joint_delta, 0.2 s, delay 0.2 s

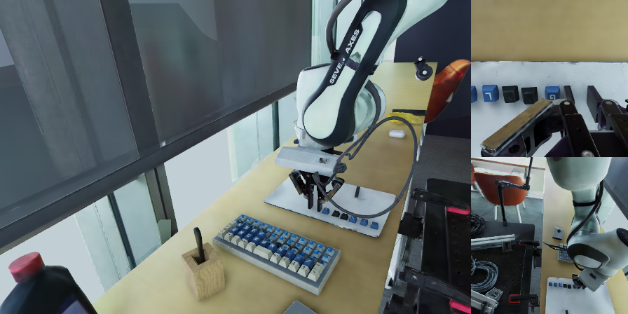R joints 4 42 -8 -116 14 158 77, 571 -46 19, -1 0 -100, 100 -1 -1, 22. Camera 352 557 450, 56 -72 -41, -81 -57 -9

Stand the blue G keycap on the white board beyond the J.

R501493500487502514504501
